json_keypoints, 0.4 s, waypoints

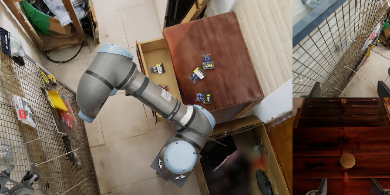R 374 -493 -66, -54 -60 -59, 74 -67 0, 69. L 374 143 613, 48 -2 -88, -2 -100 1, 87. Camera 42 -67 1764, 14 -20 -97, -83 -56 0
{"right": {"points": [439.4, -421.1, 4.7, 341.0, -462.6, -66.1, 407.1, -522.9, -66.1]}, "left": {"points": [316.0, 146.1, 717.8, 372.7, 89.9, 613.4, 374.8, 197.0, 611.8]}}

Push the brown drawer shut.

{"right": {"points": [437.9, -420.4, -3.7, 338.7, -463.2, -72.5, 405.1, -523.2, -72.6]}}
